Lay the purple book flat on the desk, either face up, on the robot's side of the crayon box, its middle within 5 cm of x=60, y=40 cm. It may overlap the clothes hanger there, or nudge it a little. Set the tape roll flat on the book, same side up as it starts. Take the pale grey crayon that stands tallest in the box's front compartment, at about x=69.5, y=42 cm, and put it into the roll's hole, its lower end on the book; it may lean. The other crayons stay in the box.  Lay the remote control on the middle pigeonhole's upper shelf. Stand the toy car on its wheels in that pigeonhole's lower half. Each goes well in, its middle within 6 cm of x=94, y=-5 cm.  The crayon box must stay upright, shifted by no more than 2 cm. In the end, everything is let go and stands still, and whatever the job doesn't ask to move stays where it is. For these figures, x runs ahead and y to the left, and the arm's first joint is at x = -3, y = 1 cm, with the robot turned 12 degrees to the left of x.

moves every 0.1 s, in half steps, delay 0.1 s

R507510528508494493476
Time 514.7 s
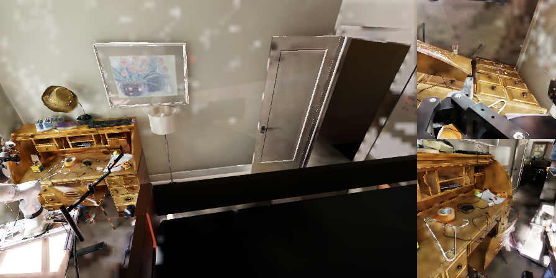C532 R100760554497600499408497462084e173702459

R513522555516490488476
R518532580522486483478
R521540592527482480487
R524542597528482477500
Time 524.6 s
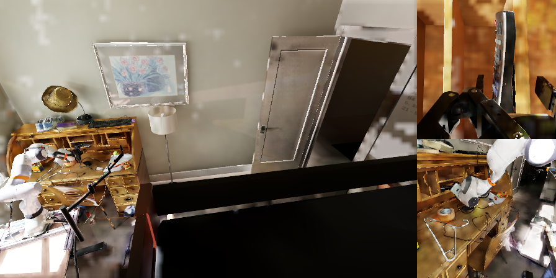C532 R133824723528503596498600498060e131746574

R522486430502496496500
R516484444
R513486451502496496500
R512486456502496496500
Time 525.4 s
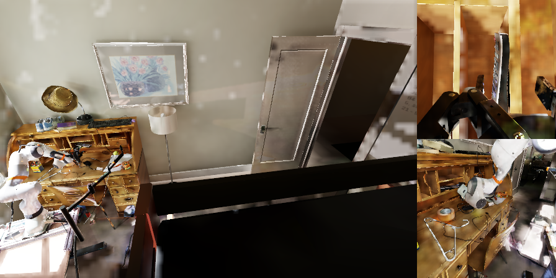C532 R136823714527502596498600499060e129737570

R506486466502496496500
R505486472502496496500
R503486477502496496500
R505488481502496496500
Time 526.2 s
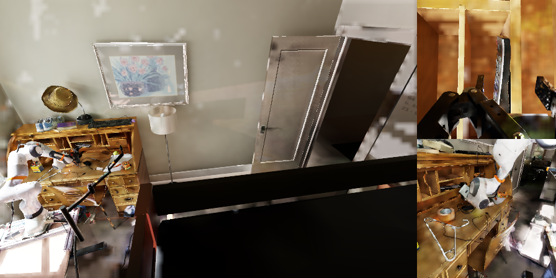C532 R137822710525501597499600500060e130734569

R500498493
hold
hold
R498502504
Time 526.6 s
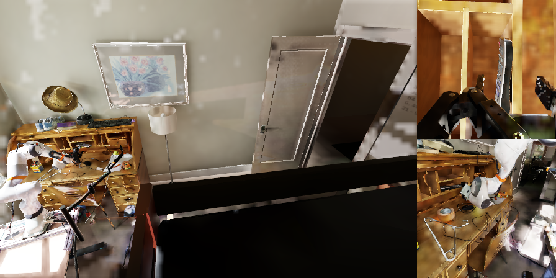C532 R138821709525500597499600500060e130733568

R499502503
R500502504
R502502503
R503502505
R503502505
R502502503
R500502504
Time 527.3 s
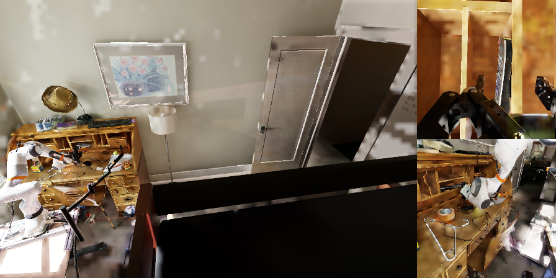C532 R137821709525500597499600500060e130733568

R500502504
R500500504
R500500504
R517502518
R539502531
R547506542499500498488
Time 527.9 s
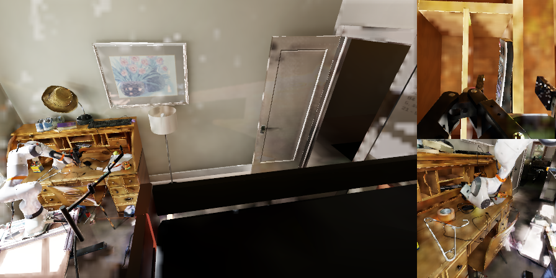C532 R139820710525500597499600501060e131733569

R547512549499500498488
R530516540497498499490
R512518541
R502518540
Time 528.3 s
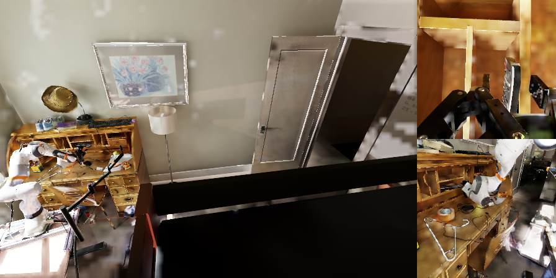C532 R147820715526498596501600501048e134736571

R498518540
R497516532
R498518529e488532511
R499516526e487532510
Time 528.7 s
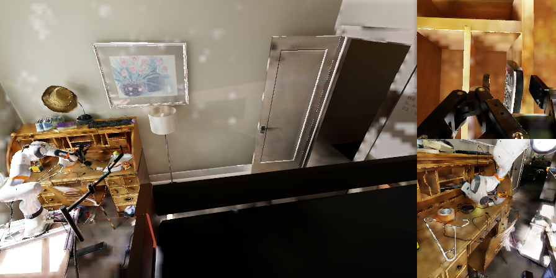C532 R147820719526498597500600502048e135739573

R499516526
R499514526
R496514525
R496514521
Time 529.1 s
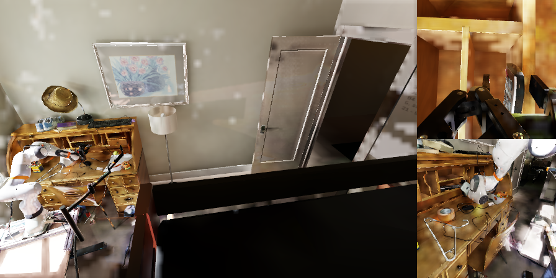C532 R148820722525499597501600501048e135741574

R497514515
R497514511
R498514508
R499512505
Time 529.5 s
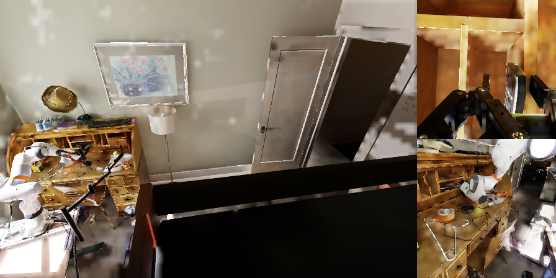C532 R147820724525499597501600501048e135743574

R498510504
R497506502
R496504500499502503460
R496502500501500502460
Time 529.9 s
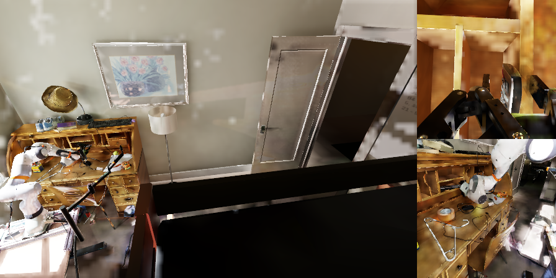C532 R147822724525500597500600500045e134744575

R500500500500500500460
R502498499500500500464
R504498500500500500472
R502498499500500500481
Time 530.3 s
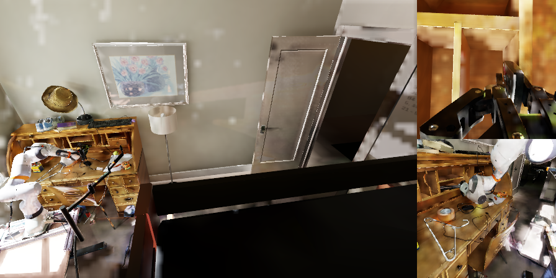C532 R147822725525500597500600500018e134744575

R502500499500500500482
R502500499500500500482
R506482487
R512466472
R515466443
R516464415
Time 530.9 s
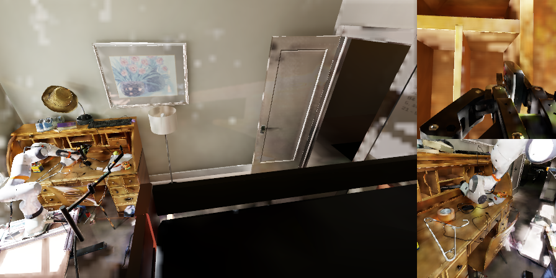C532 R149821724526500597500600500018e134742574

R511466406
R507466392
R506466383
R505468389
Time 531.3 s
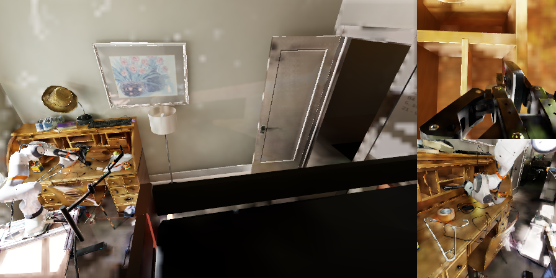C532 R152820713526501596500600499018e132734570

R506462386e487410438
R506454383504498500490e489410433
R502454400
R499434410504500500490
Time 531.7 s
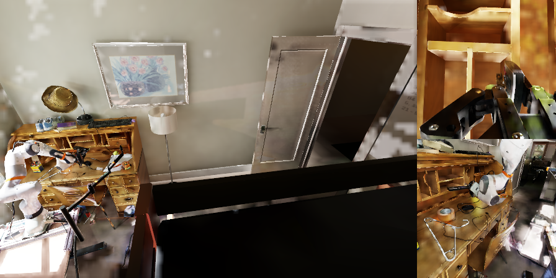C532 R154819700527502596500600498018e130726564

R501416421504504500490
R501390442504508500490
R502372460503512498490
R497382488501514497490
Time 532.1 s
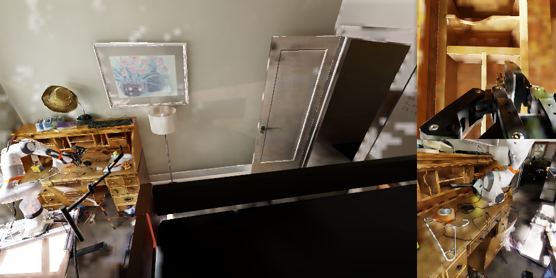C532 R155808694530500595498600500018e131718558

R493402511498512497490
R488436539498508497490
R485462566500504496490
R486482559
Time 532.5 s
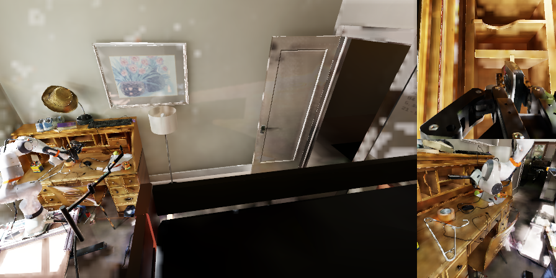C532 R153796699535500594497600501018e132714555

R487498574499502494490
R487506586499502494490
R488506576499502494490
R486506584
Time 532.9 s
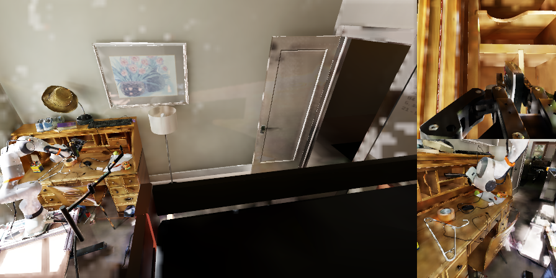C532 R152796708535500594498600501018e131719559

R484506592
R487504577
R488510571
R489516564
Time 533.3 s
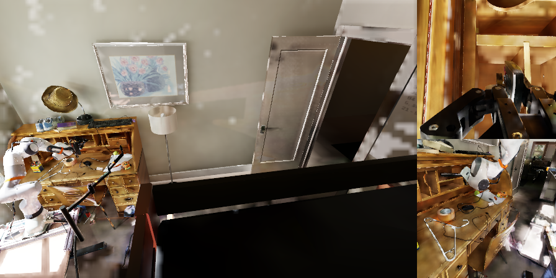C532 R150797717535500594498600501018e131726565

R492524551
R492530539
R496522525
R498512517
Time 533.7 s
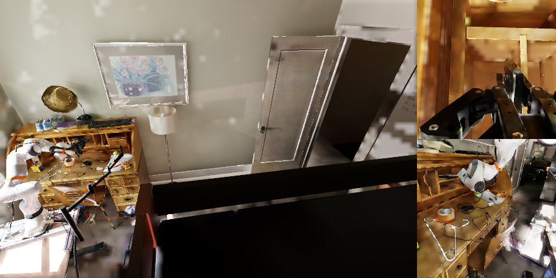C532 R149801723535500594499600501018e131732568

R498500513
R501496509
R500496507498500497522
R500498504499500498522
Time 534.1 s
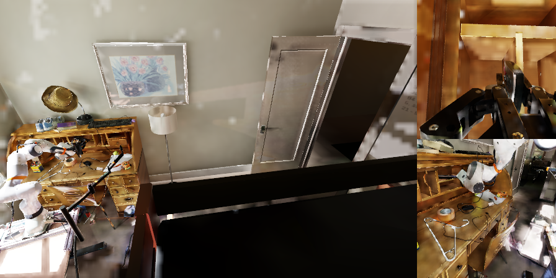C532 R149801724535500594499600501018e132734569

R501498502499500498522
R500502500497500499514
R499504498497500499506
R498504497
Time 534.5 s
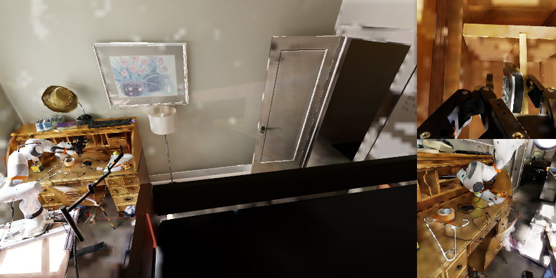C532 R149801725535500594500600500040e132734570

R495504471
R491502448
R487500425
R484492408
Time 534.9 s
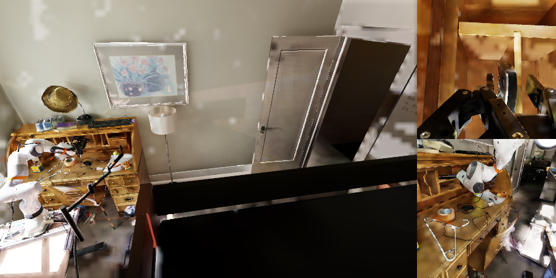C532 R148803722535502594500600498040e132732568

R475480408503494501500
R467474415505488501500
R456466435505478501500
R448462454506472503500
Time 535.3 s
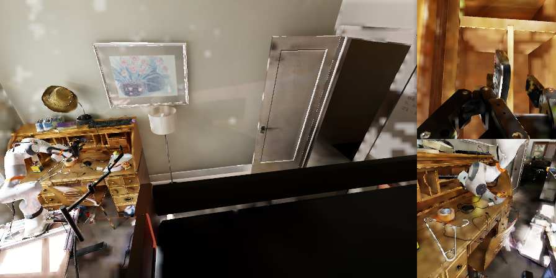C532 R142802714531502595501600498040e130726564

R451462475505472504476
R454466492505476504476
R465478511503482505479
R472490528501488506488
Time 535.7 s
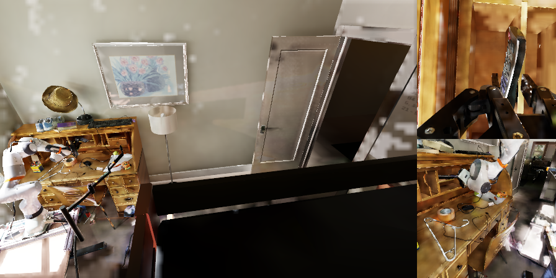C532 R135798713520500598502600499020e130723562

R479494544501492506500
R483500558500494504500
R489508548502494503500
R491512549
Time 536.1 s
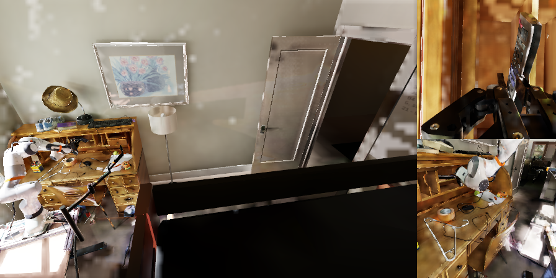C532 R133796719518501598501600499016e130726564

R492512546
R490510547
R493508536
R493508532
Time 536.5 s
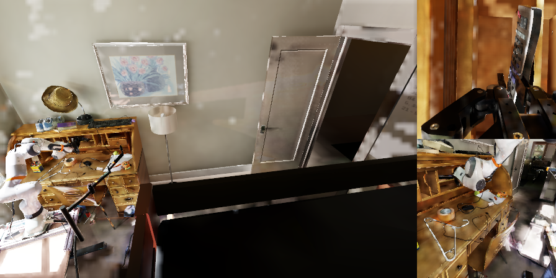C532 R132797724517500599500600500016e131730567

R494508529
R493506527
R494506526
R494506526
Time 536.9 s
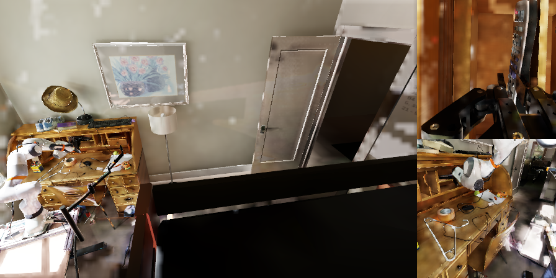C532 R131797727517500599500600500016e131733569

R494506526
R496506521
R497506515
R496506509
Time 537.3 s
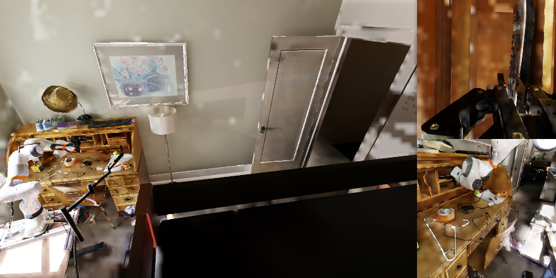C532 R131797730517500599500600500016e131736570

R497506506
R498506504
R498504501
hold
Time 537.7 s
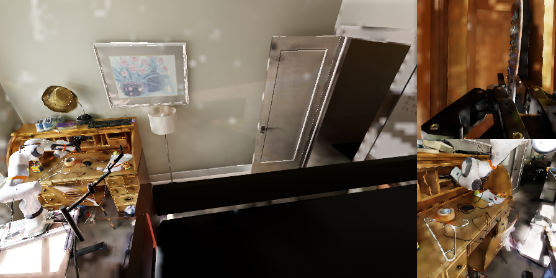C532 R131798731516500599500600500016e131737571

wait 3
R504498470
R506498439
R507498429
R507490404
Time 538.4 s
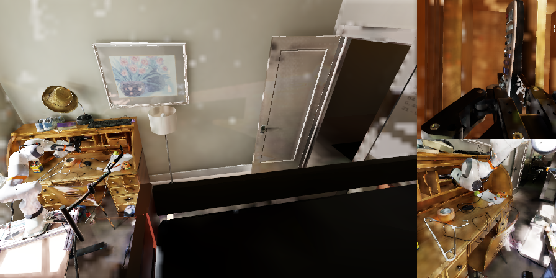C532 R131800728517501598500600499016e131735570

R507486388
R507486392
R506478383
R503470378
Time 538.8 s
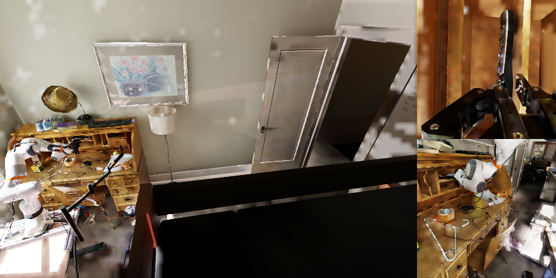C532 R132800718518501598501600498016e130727564

R503470397
R497454398504496502500
R490438399505496504500
R479414404505496504500
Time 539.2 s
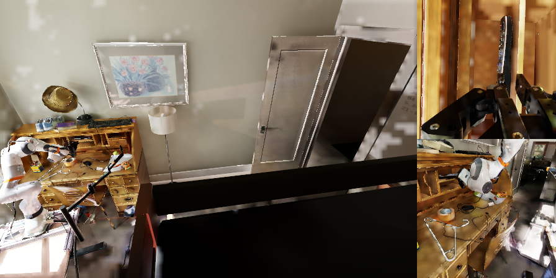C532 R131797707518502598501600498016e130718557

R469396407504496502500
R459378417
R456368424
R449370432503506505540
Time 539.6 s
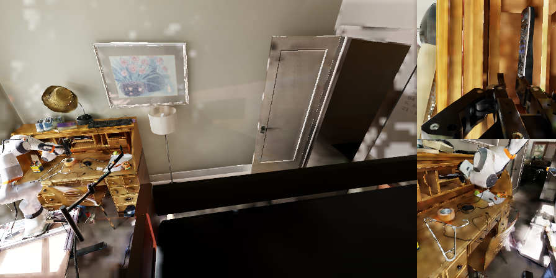C532 R124781700516500599500600500016e131709548

R446376439501510509540
R435388447502516515539
R427398454502522520531
R417404465505528525523
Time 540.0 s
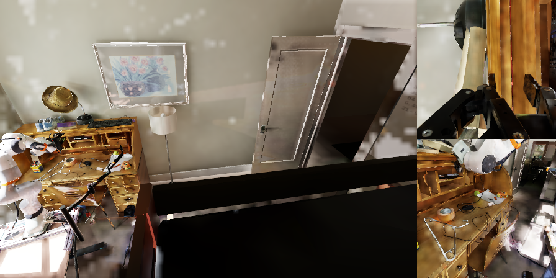C532 R113763694524500597493600501043e132702539

R413402474509532527515
R442434483508524518507
R473464490507514508500
R505490497504508500500
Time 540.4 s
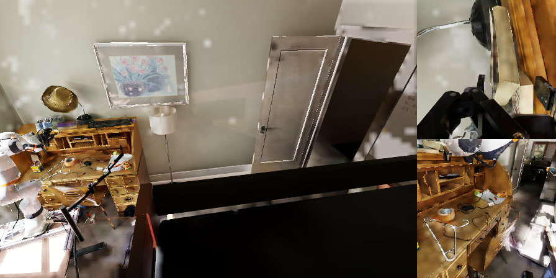C532 R100750691534502594481598505058e130701536

R521502500503508498500
R520504498503508498500
R515502498503506498500
R510502497
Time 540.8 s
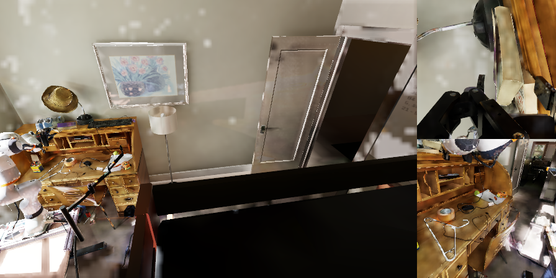C532 R102750692536501593482598506058e130701536

R505500497
R502500496
R500498496
R500500496
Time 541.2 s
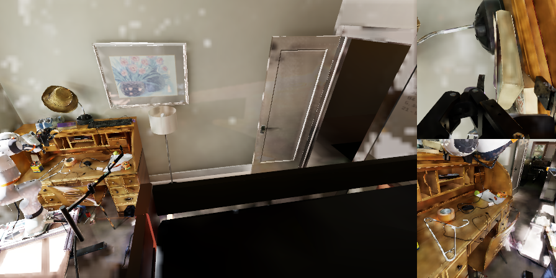C532 R102750692537500593483598507058e130702536

R500500496
hold
hold
hold
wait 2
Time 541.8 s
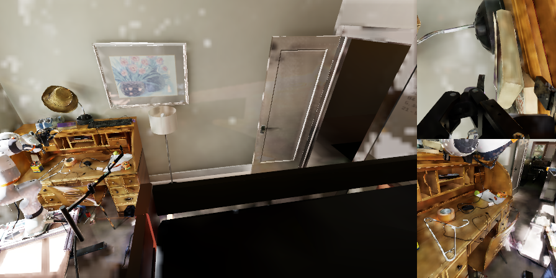C532 R102751692537500593483598507058e129702536

hold
hold
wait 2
R507500517500500500506
R513500534500500500506
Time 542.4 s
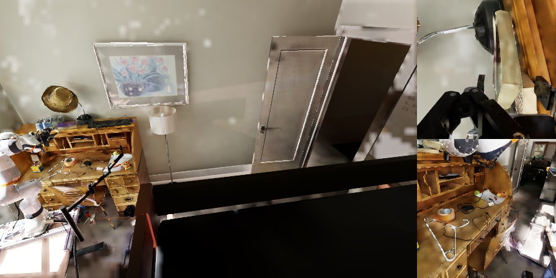C532 R103751692537500593482598507059e129702536

R516502551
R515504565
R511508575
R507510577
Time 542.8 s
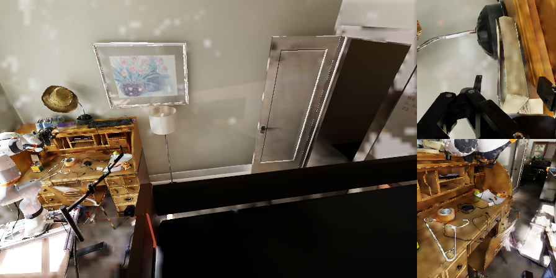C532 R107750696539499592482598508064e129703538

R500512564
R496510560
R494510557
R494508554
